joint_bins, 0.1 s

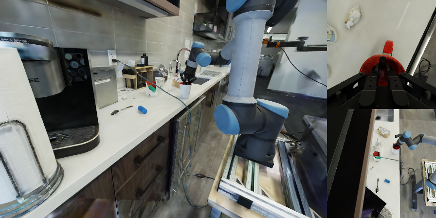R joints -229 -80 113 -141 -85 19, 494 -327 101, 27 -18 -95, -89 -41 -17, 12. Camera 108 650 334, 46 -79 -40, -85 -52 5

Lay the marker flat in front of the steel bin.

127 125 123 136 128 127 1
